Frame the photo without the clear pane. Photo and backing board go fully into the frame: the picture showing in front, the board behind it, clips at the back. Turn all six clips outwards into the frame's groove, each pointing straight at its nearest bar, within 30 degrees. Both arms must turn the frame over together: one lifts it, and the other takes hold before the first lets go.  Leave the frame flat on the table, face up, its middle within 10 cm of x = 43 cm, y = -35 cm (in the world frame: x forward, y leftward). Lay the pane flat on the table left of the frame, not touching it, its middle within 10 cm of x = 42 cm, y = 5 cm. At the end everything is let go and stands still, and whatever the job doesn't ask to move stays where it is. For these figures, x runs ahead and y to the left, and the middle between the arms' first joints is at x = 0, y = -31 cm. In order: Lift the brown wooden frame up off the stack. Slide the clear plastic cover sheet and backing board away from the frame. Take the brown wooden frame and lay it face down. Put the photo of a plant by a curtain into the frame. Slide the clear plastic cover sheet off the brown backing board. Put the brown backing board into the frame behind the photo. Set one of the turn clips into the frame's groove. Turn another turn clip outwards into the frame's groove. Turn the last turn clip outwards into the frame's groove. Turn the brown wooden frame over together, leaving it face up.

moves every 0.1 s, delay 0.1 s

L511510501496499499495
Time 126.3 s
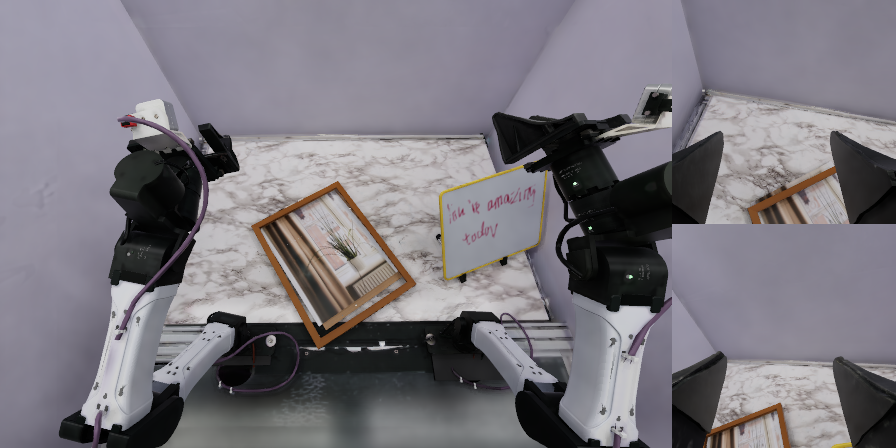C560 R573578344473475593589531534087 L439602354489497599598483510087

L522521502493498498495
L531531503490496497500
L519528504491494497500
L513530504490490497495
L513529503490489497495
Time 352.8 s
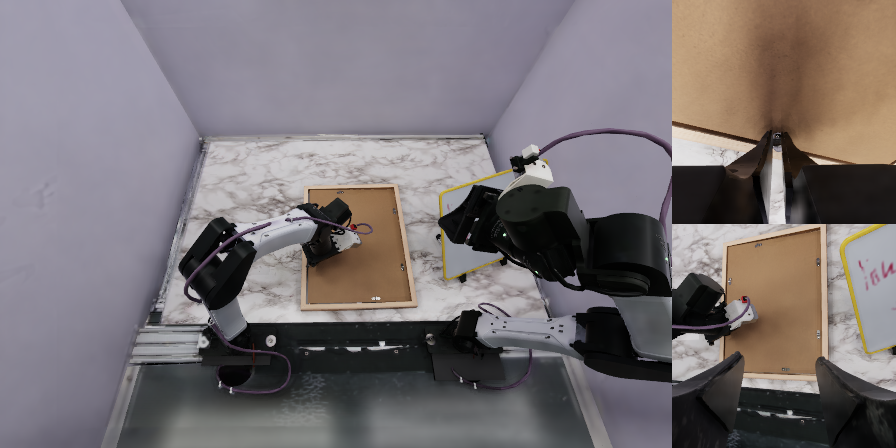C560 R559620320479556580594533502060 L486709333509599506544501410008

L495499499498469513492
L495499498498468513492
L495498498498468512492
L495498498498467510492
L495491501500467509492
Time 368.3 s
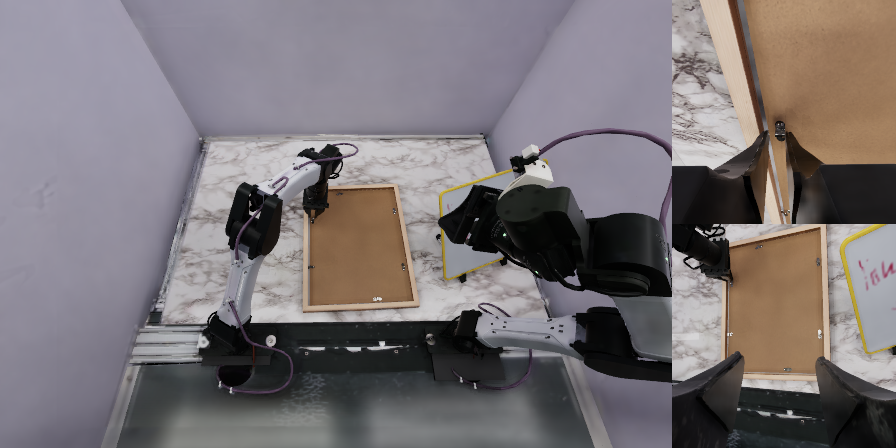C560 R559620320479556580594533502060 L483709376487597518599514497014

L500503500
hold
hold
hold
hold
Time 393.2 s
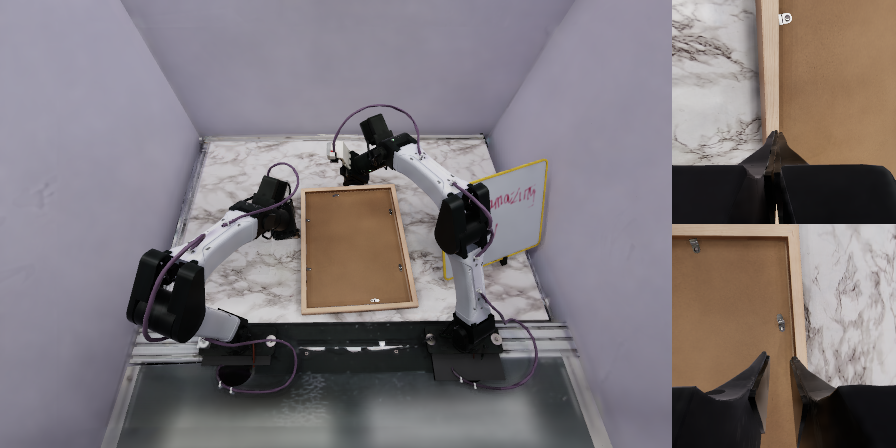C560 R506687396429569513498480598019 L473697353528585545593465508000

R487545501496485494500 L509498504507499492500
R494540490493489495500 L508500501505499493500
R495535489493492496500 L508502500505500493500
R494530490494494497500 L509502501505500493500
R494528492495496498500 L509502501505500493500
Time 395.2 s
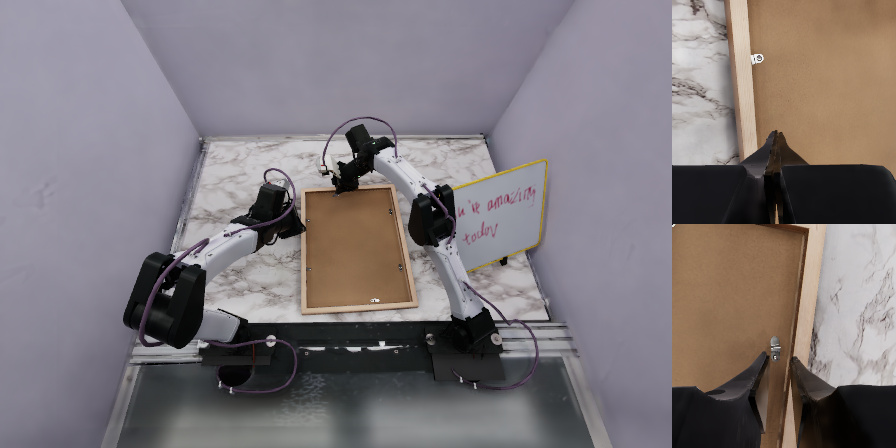C560 R501704397432573500483485597019 L477698358536572559588453505000

R501496502 L502507495
R501497501 L502502498
R501497501
R500497501
R500497501
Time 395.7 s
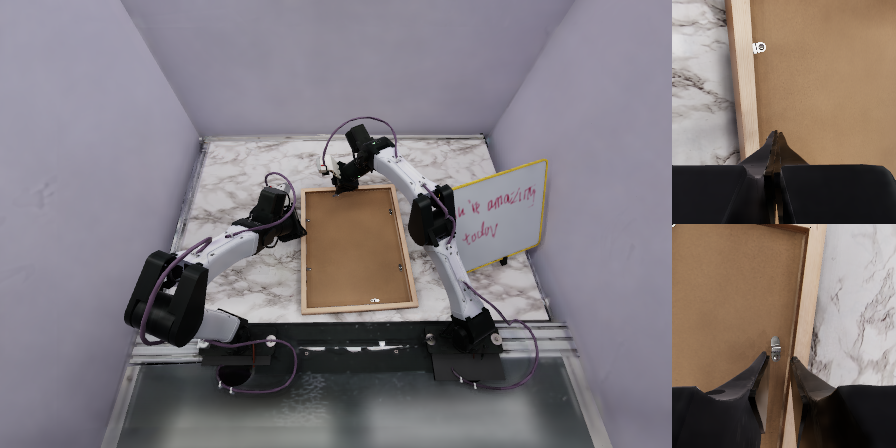C560 R501704397432573500483485597019 L478700357537573558588452505000

R500497501
R500497501
R500497501 L499505500
R500497501 L499508500
R500497501 L499511500
R500497501 L499511500
R499497501 L500507501
R500497501 L500506502
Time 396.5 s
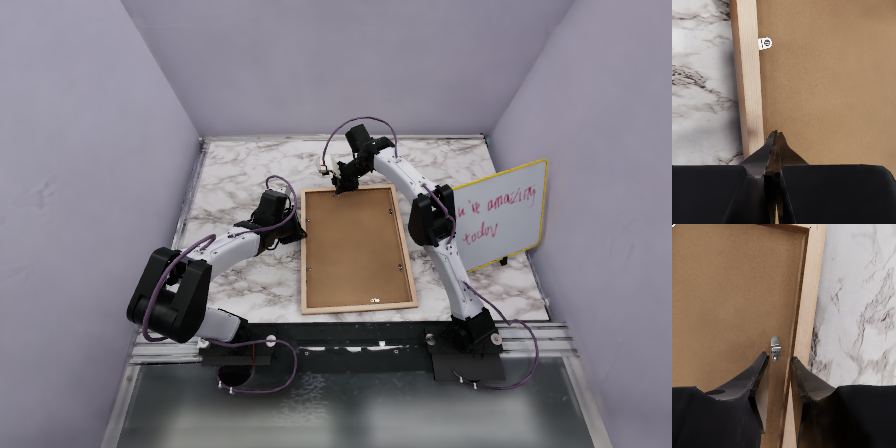C560 R501704397432573500483485597019 L478703356537574557588452505000

R500497501 L500506502
R500497501 L500507502
R499497500 L500505501
R499497500 L500502502
R500498501
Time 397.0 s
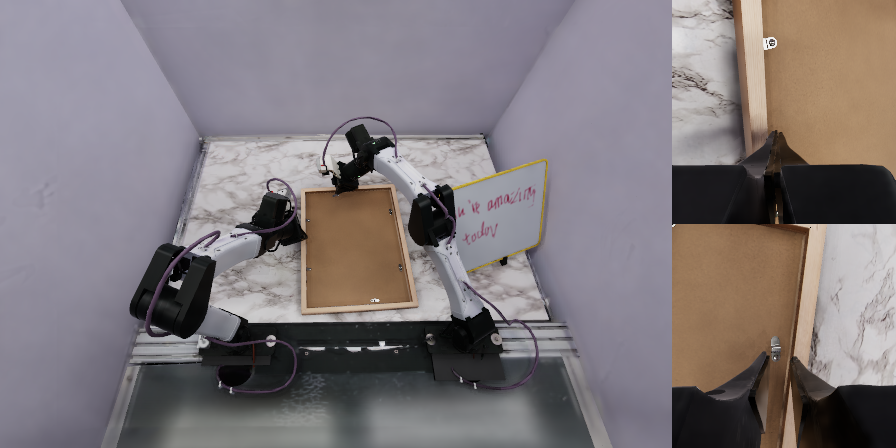C560 R501704397432573500483485597019 L478705356537573557588452505000

R500498501
R500498501
R500498501
R500498501
R500498501
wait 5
L498500499498501501500
L496501498496501501500
L494501497494501502500
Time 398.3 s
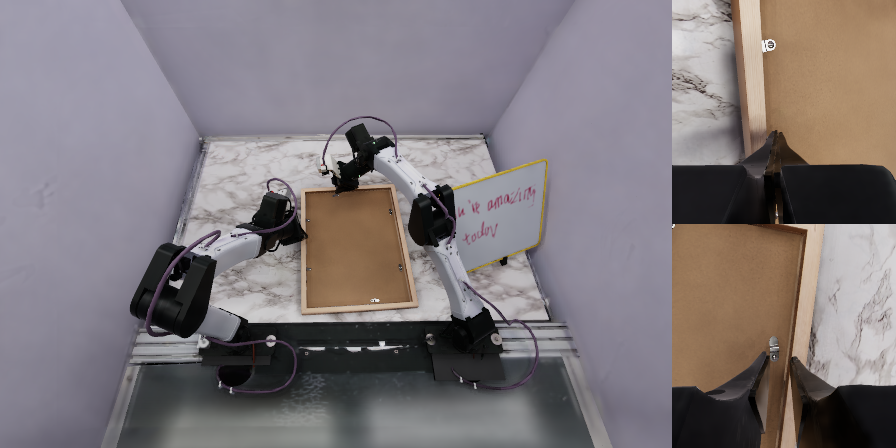C560 R501703398432573500483484597019 L478705357537573558588452505000

L494501496492502502500
L496500499494502501500
L497500502497502501500
L499501502
L499504502
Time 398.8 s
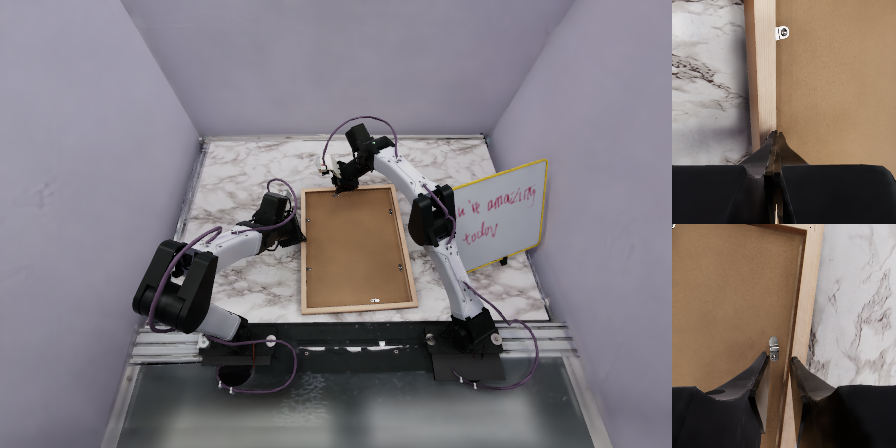C560 R501703398432573500483484597019 L477707355536577553588453508000

L499504502
L498504501
L497504500
L496503499
L495502499
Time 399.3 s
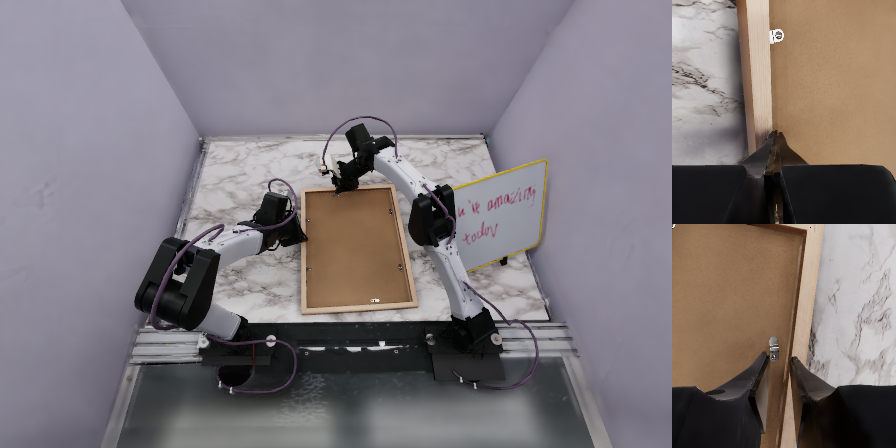C560 R501703398432573500483484597019 L478708355538576553587452507000

L495502499
L495502499
L495502499
L495501499
L496502499
L496502500
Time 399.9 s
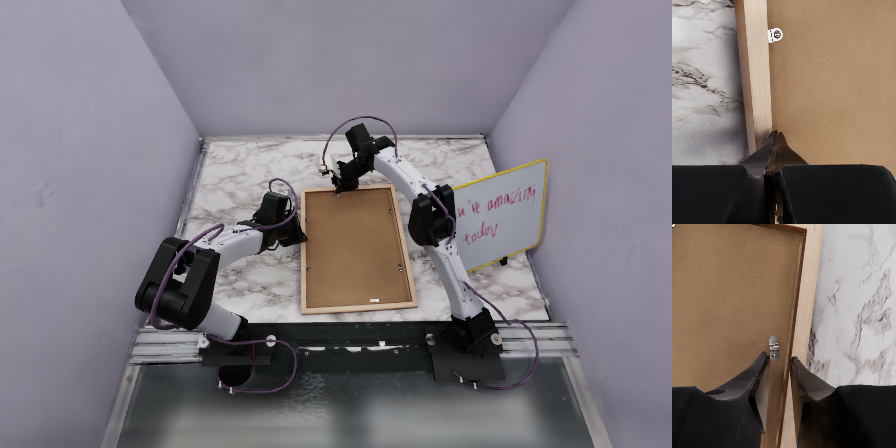C560 R501703398432573500483484597019 L478708355538577552588453505000

L497502500
L498502500
L498501500
L498501500
L498501500
L498501500
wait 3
R499504499499502500500
R497507499499504499500
R496511499498506499500
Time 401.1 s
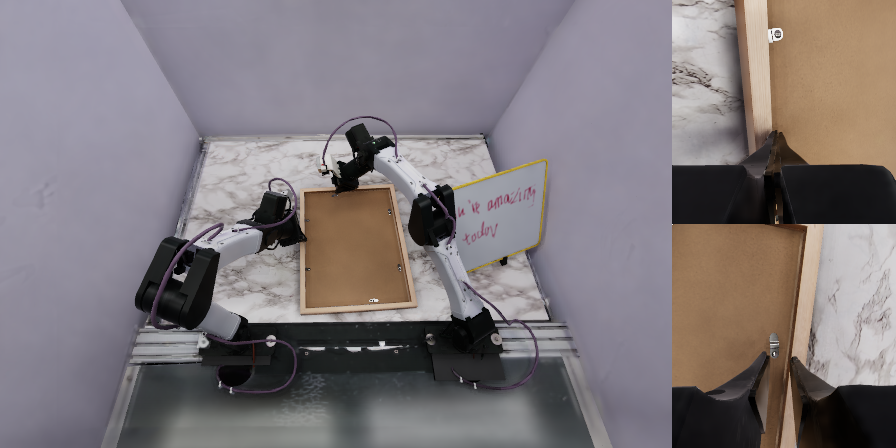C560 R501702398431573501484484597019 L477708355538577551588453506000

R496516499497507498500
R496519499497507498500
R496520498497505498500
R497520498498504498500
R498518499498503498500
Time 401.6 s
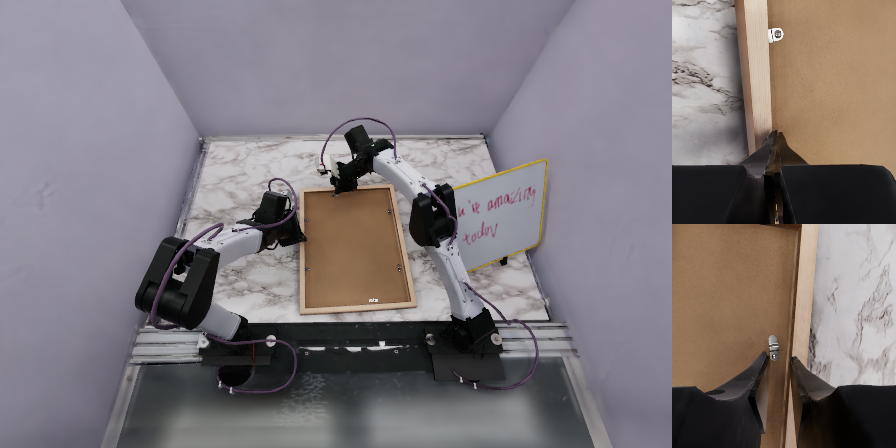C560 R500704398432573503488485598019 L477708355537577551588453506000

R499518499499503498500
R499516498498502498500
R499516497498502498500
R499513497
R499513497
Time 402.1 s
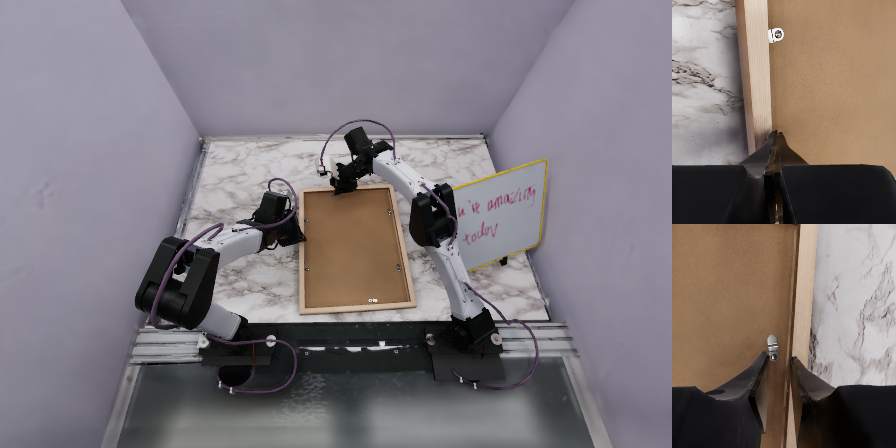C560 R500706398432573504489485598019 L477708355537578551588454506000

R499513497498502499500
R499514497498502499500
R499512497
R499506499
hold
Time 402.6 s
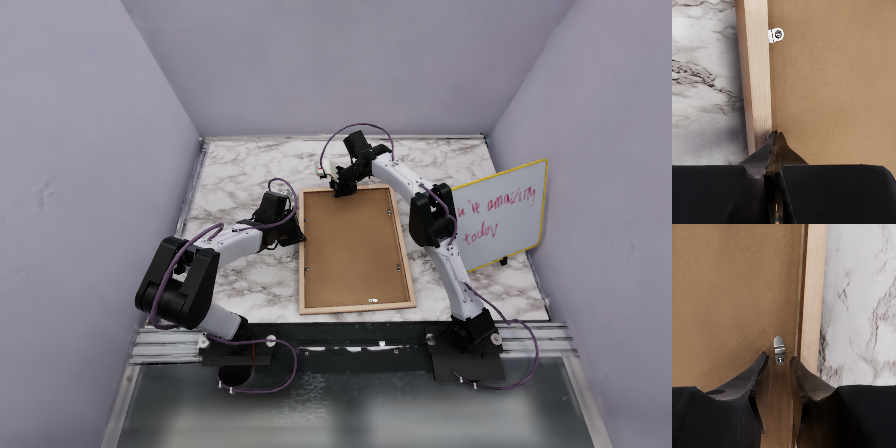C560 R500709397433574503490487599019 L477708355537578551589454506000

hold
hold
hold
hold
hold
